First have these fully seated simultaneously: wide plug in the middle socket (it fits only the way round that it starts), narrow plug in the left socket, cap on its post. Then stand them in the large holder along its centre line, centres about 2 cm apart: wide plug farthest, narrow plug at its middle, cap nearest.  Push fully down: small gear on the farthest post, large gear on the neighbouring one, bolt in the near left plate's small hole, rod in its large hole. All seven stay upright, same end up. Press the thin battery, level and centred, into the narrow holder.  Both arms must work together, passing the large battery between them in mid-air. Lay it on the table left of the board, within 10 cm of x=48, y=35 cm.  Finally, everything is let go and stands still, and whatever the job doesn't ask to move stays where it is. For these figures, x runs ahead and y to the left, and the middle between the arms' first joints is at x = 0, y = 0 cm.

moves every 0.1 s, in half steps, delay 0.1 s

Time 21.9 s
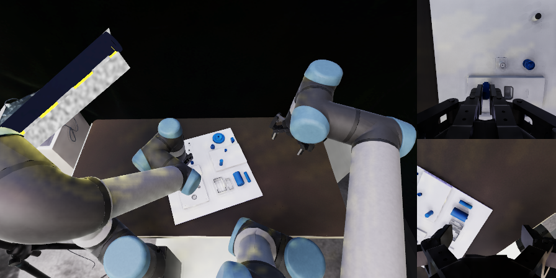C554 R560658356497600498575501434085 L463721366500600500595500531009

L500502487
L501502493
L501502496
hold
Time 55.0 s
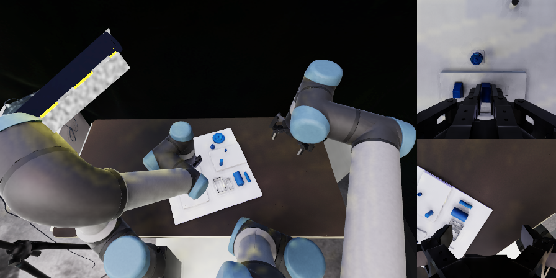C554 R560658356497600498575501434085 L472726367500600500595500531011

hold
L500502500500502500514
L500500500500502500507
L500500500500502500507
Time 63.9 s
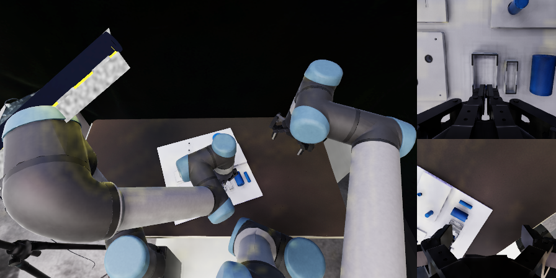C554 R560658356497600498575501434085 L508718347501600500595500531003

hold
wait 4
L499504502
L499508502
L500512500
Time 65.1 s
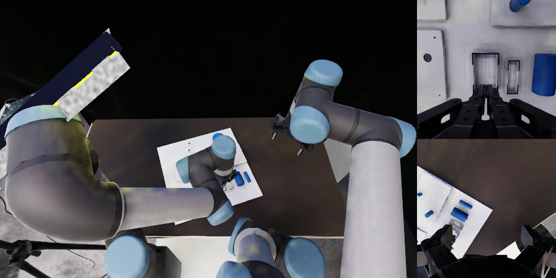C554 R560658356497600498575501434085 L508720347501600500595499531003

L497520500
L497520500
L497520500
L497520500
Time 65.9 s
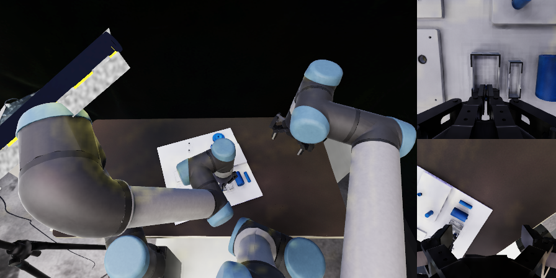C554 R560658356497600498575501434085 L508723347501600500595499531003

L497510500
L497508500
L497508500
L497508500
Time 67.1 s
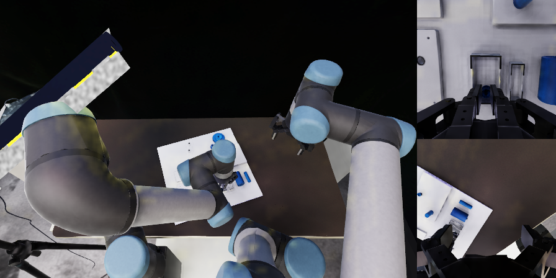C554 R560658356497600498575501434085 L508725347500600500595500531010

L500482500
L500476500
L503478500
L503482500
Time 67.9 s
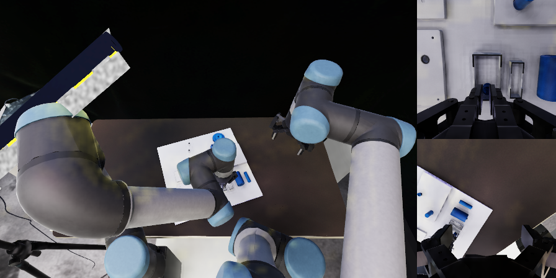C554 R560658356497600498575501434085 L507723347499600500595501531014

L502496501500500500514
hold
hold
hold
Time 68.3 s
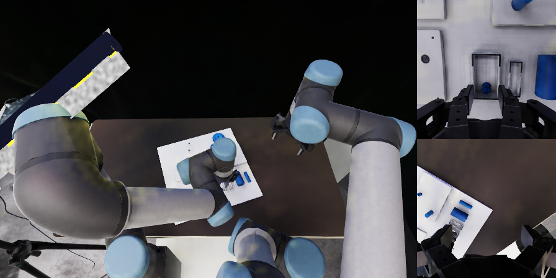C554 R560658356497600498575501434085 L508722347500600500595500531032

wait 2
L497502503500496500500
L491502508500488500500
L481502516500472500500
L468502525500456500500
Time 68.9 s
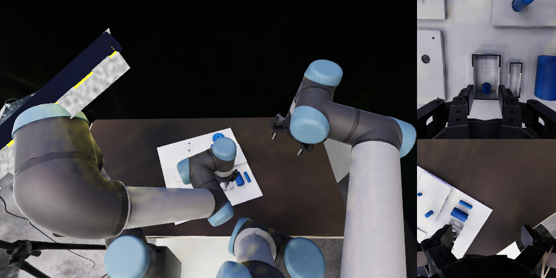C554 R560658356497600498575501434085 L508722347500600500595500533032

L455502535500438500500
L443502543500420500500
L432502550500406500500
L421502554500394500500
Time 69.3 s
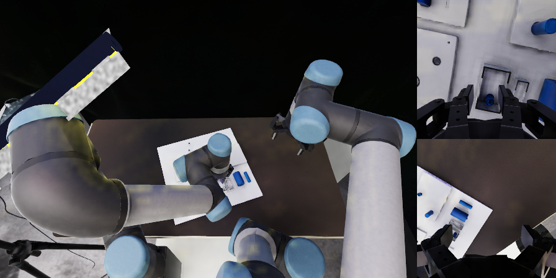C554 R560658356497600498575501434085 L502722352500600500582500557032

L413500557500386500500
L405500556500380500500
L402500554500378500500
L401502550500378500500
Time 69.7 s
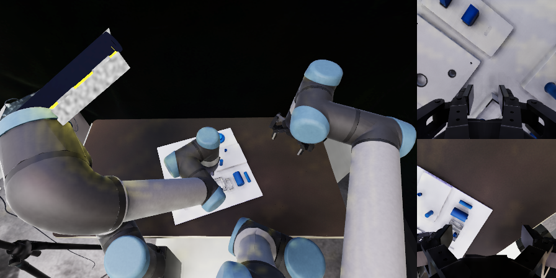C554 R560658356497600498575501434085 L492722359500600500546500589032

L403502544500382500500
L407502539500390500500
L415502533501398498500
L424500528501412498500
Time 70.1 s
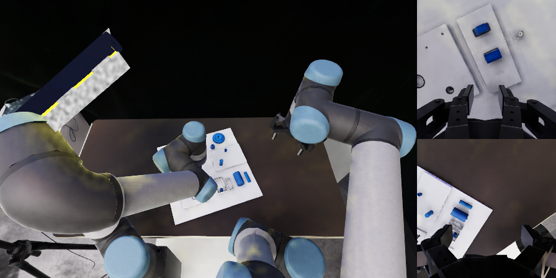C554 R560658356497600498575501434085 L481722364499600500500500600032

L438500521501428498500
L454500514500446500500
L469500508500466500500
L482500503500480500500
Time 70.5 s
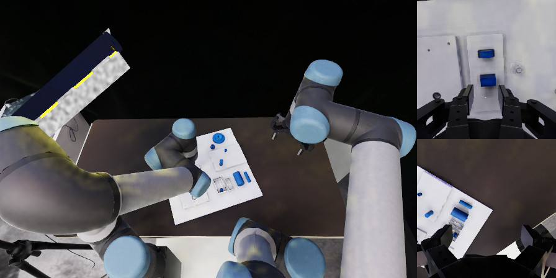C554 R560658356497600498575501434085 L475722367500600500474500596032

L489502501500490500500
L493502499
L496502499
L496502499
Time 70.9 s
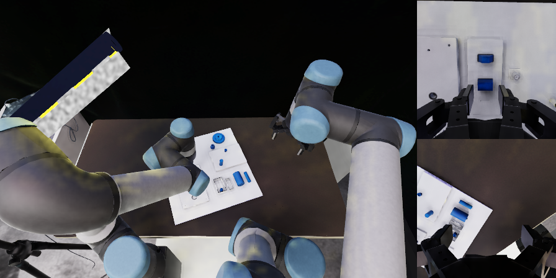C554 R560658356497600498575501434085 L473722367500600500468500595032

hold
hold
hold
hold
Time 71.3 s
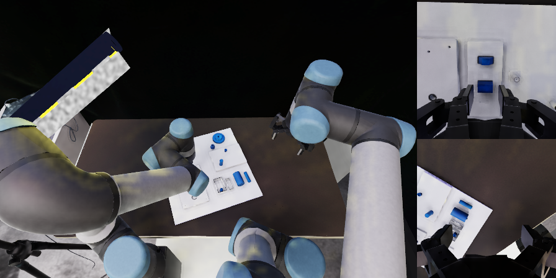C554 R560658356497600498575501434085 L473722367500600500467500594032

hold
L500504500
L497514497500504500500
L495518496
L494518495
L495514496
L497510497
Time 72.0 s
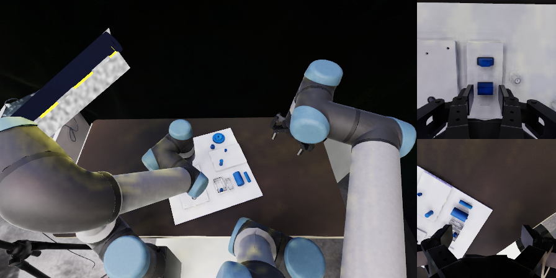C554 R560658356497600498575501434085 L472723367500600501469500595032

L498506499
L498506499
L498504499
L498504499
hold
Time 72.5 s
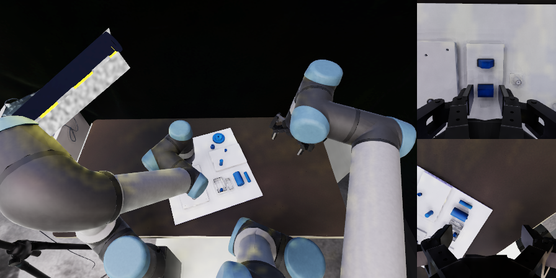C554 R560658356497600498575501434085 L472724367500600500469500595032

hold
hold
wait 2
L500500500500500500468
L500498500500500500468
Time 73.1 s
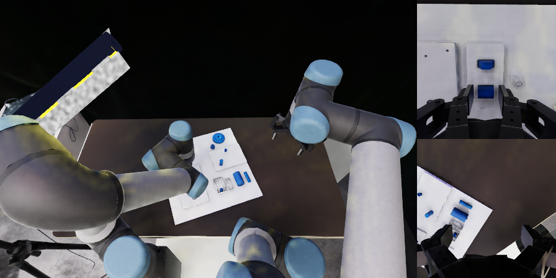C554 R560658356497600498575501434085 L472724367500600500469500595032

L500498500500500500468
hold
L500498500500500500476
L500500500500500500481
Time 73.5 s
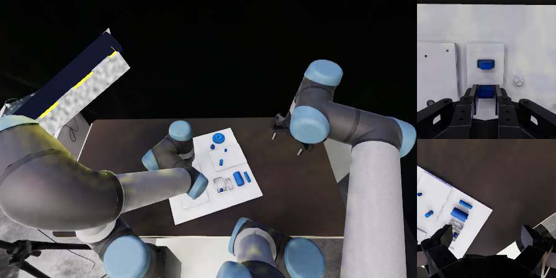C554 R560658356497600498575501434085 L472724367500600500469500595019

L500496500500500500481
L500492500500500500481
L500490500
L502486501
L502484501
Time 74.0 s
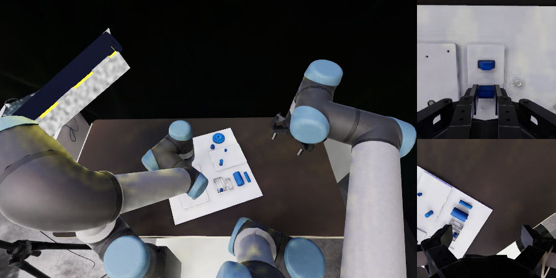C554 R560658356497600498575501434085 L472724366499600500469500595019

L502484501
L503472503
L503460503
L503464503
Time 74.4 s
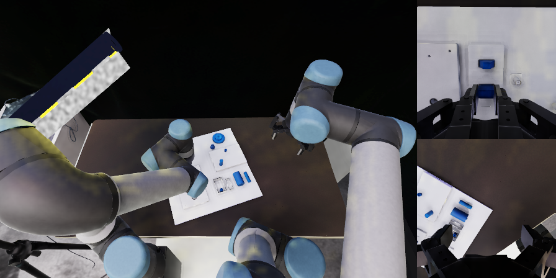C554 R560658356497600498575501434085 L472722366499600500469500595019

L503472503
L503482503
L503488503
L503492503
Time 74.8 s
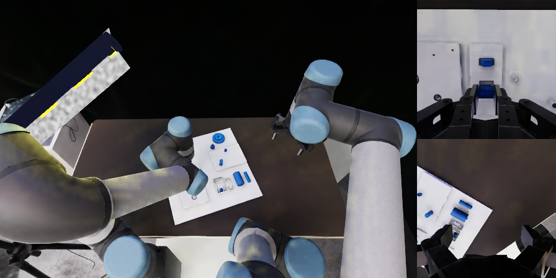C554 R560658356497600498575501434085 L472719366499600500469500595019

L503494503
L503496503
hold
hold
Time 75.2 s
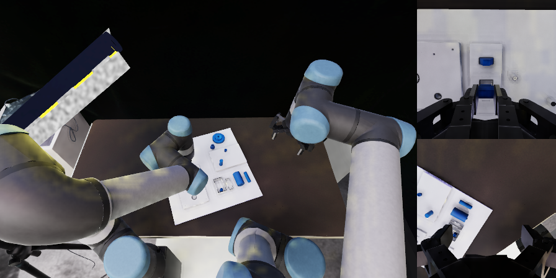C554 R560658356497600498575501434085 L472718367500600500469500595019

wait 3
L501500498500502500490
L507500498500512500490
L518500497500524500490
L529500493500540500490
L541500492500556500490
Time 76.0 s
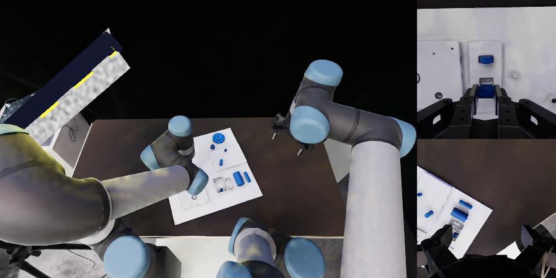C554 R560658356497600498575501434085 L473718366500600500473500596019

L553500490500572500490
L561500486500584500490
L569500483500596500490
L578500479500604500490
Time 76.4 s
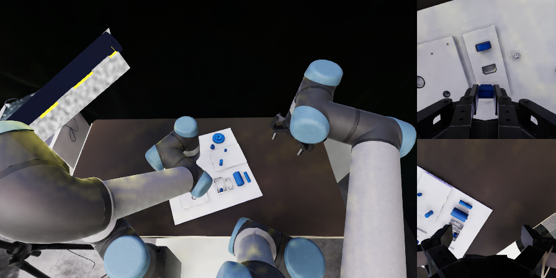C554 R560658356497600498575501434085 L479717365500600500505500600019

L580500476500612500490
L583500473499614502490
L583500470499616502490
L581500469499614502490
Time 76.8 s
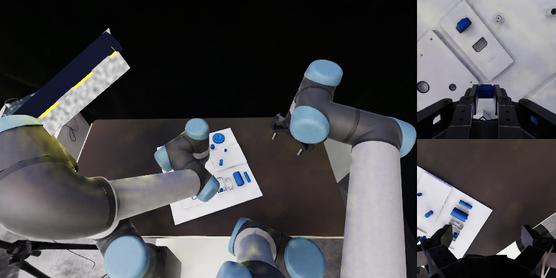C554 R560658356497600498575501434085 L488717363500600501543499590019

L578500466499608502490
L572502467499602502490
L565502469499592502490
L556502471499580502490
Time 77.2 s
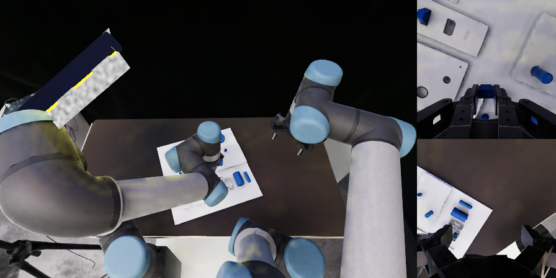C554 R560658356497600498575501434085 L498717359500600501579500562019

L545502475499566502490
L531504482499548502490
L519504487499530502490
L509504492499518502490
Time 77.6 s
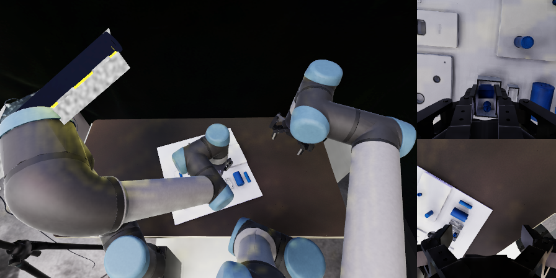C554 R560658356497600498575501434085 L503717356500600500593500537019

L504504495499510502490
L503504497
L500504497
hold
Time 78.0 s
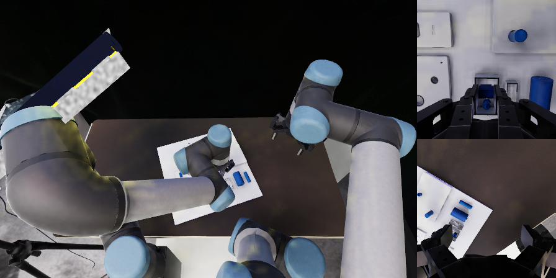C554 R560658356497600498575501434085 L504717356500600500595500531019

hold
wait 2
L502506501
L503510503
L503514503
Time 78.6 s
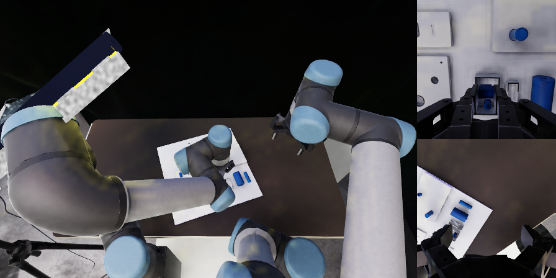C554 R560658356497600498575501434085 L504717356499600500595501530019

L503516503
L502516501
L500516500
L500516500
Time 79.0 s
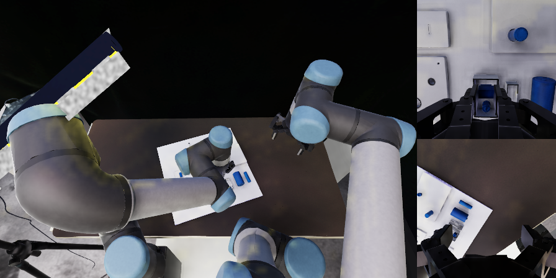C554 R560658356497600498575501434085 L505719356499600500595501530019

L498518499
L498518499
L498518499
L497518500
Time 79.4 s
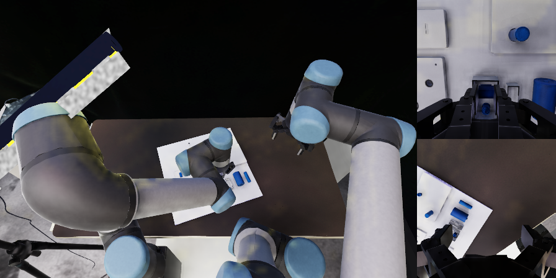C554 R560658356497600498575501434085 L505721356499600500595501530019

L497516500
L497514500
L497510500
L498508499
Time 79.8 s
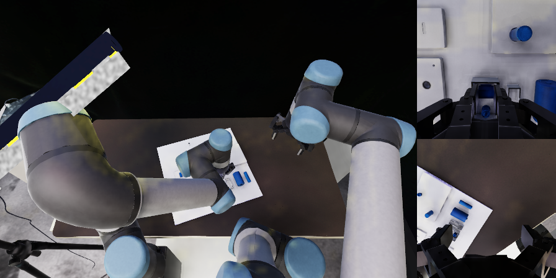C554 R560658356497600498575501434085 L505723356499600500595501530019

L498506499
L497506500
L497506500
L497504500
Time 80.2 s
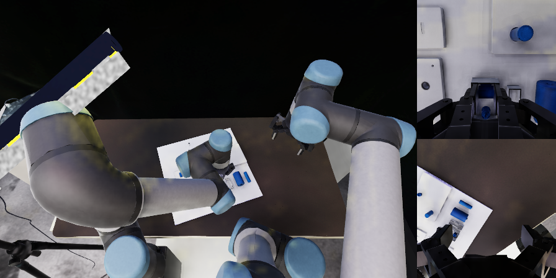C554 R560658356497600498575501434085 L505723356499600500595501530019

L497504500
hold
L497502500501498498514
L497502500501498498507
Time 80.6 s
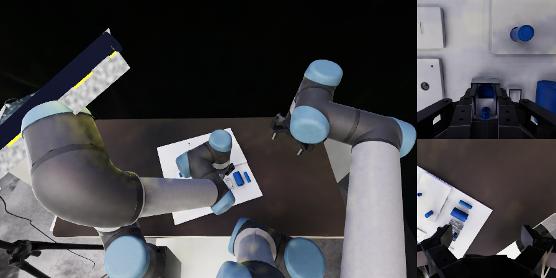C554 R560658356497600498575501434085 L505724356499600500595501530019

L500500500501498498507
L500500500500500500507
L500500500500500500507
hold
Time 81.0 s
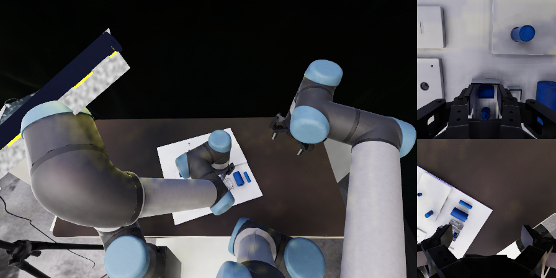C554 R560658356497600498575501434085 L505724356500600500595500531026

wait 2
L500494500
L500488500
L500482500
L502476501
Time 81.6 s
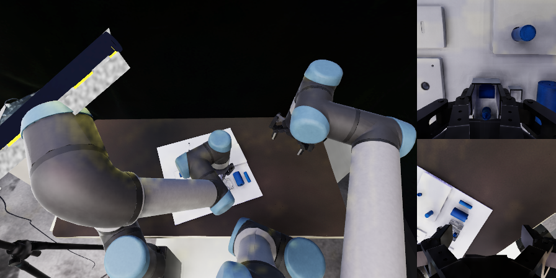C554 R560658356497600498575501434085 L505724356500600500595500531027

L502478501
L503482503
L503488503
L503490503
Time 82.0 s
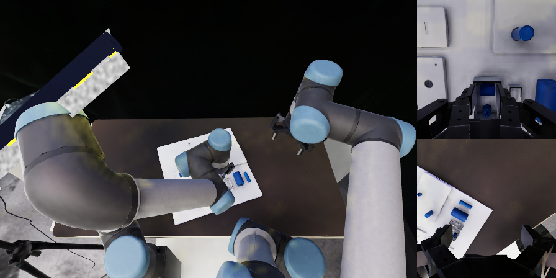C554 R560658356497600498575501434085 L504722356499600500595501531027

L503492503
L503494503
L502494501
L502496501
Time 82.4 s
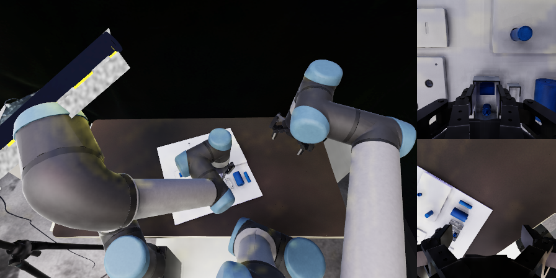C554 R560658356497600498575501434085 L505721356500600500595500531027

hold
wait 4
L475502511
L413502532
L335504550500498500500
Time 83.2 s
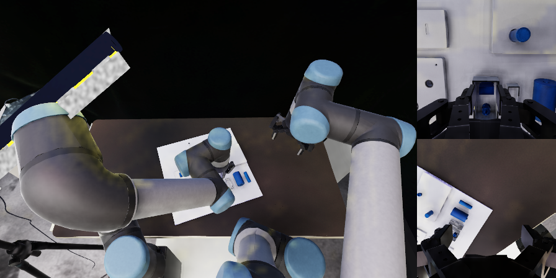C554 R560658356497600498575501434085 L503721357500600500595500531027

L266504554
L298504541
L289506526500496500500
L326506511
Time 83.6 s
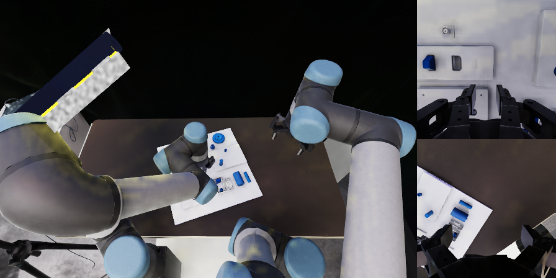C554 R560658356497600498575501434085 L482721363500600500595500532027

L374506504
L419504500
L456504497
L479502498
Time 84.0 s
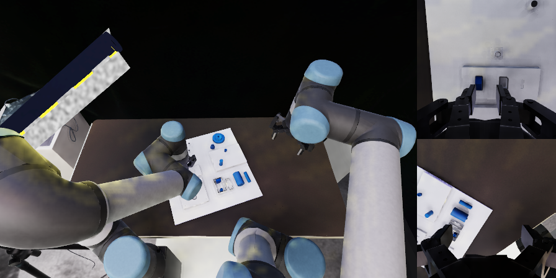C554 R560658356497600498575501434085 L465721364500600500594500533027

L490502497
L494502498
hold
hold
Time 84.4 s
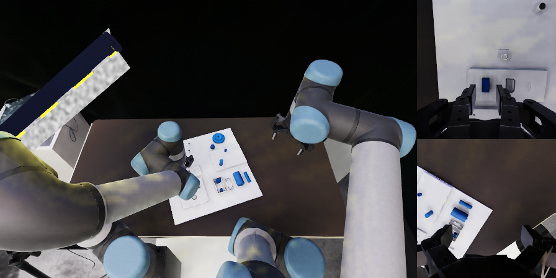C554 R560658356497600498575501434085 L463722364500600500594500533027

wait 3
L502508501
L500520503500504500500
L499528504
L500526503
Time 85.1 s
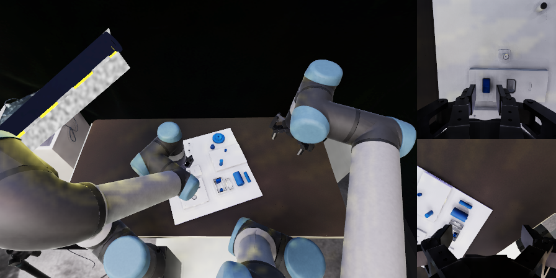C554 R560658356497600498575501434085 L463722364500600500595500532027

L499520502
L499512502
L500508500
L498504499
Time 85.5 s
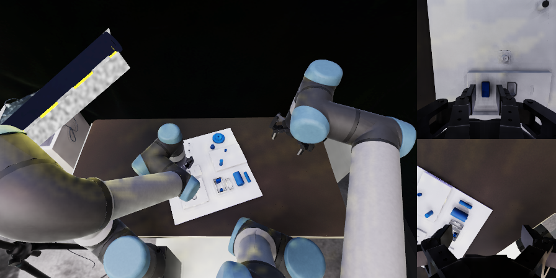C554 R560658356497600498575501434085 L463725364500600501595499531027

hold
hold
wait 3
L500500500500500500473
L500500500500500500473
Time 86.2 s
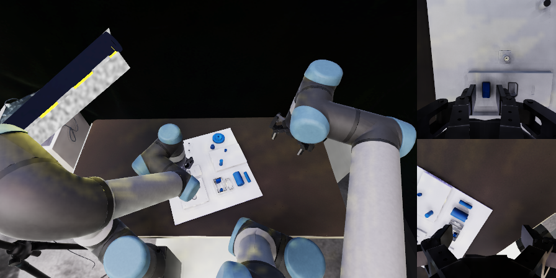C554 R560658356497600498575501434085 L463725364500600500595500531027

L500500500500500500473
hold
L500500500500500500482
L500500500500500500492
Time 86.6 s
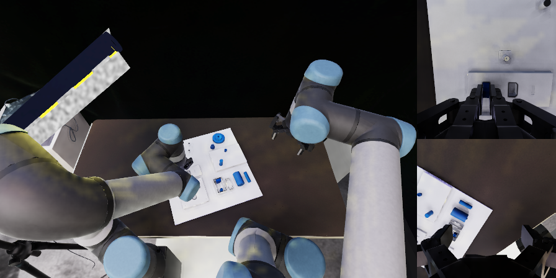C554 R560658356497600498575501434085 L463725364500600500595500531008

L500496500500500500492
L500494500500500500492
L500490500
L502486501
L500484503
L500482503
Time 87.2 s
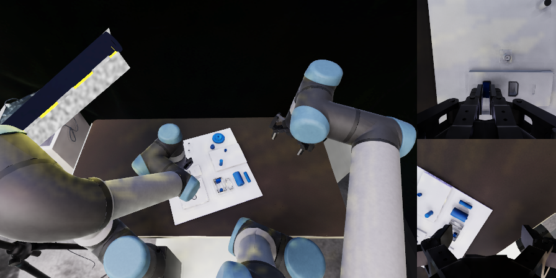C554 R560658356497600498575501434085 L463725364500600500595500531008

L502478504
L502472504
L502476504
L503480503
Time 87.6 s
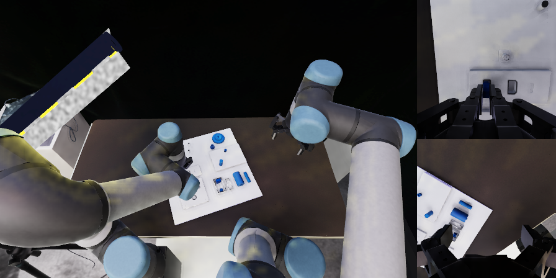C554 R560658356497600498575501434085 L463723364500600500595500531008

L503486503
L503490503
L502492504
L503492505
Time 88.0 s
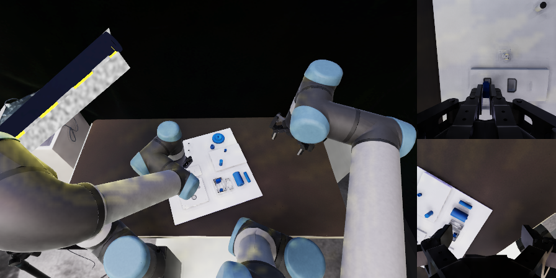C554 R560658356497600498575501434085 L463721363500600500595500531008

L503494505
L503496503
hold
hold
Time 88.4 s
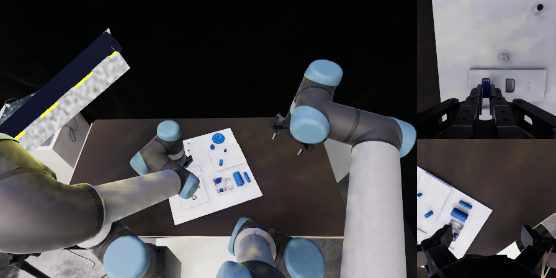C554 R560658356497600498575501434085 L463721364500600500595500531008

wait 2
L520498498
L569494493
L636486478
L701480457
L741476431
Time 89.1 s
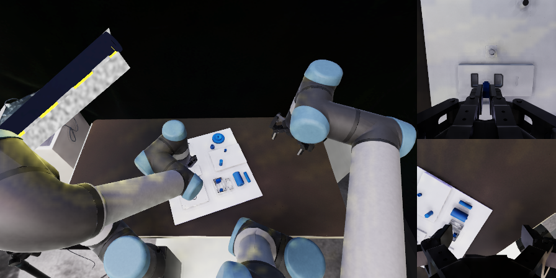C554 R560658356497600498575501434085 L473719363500600501595499531008

L696482438
L687482424
L643488432
L601492449
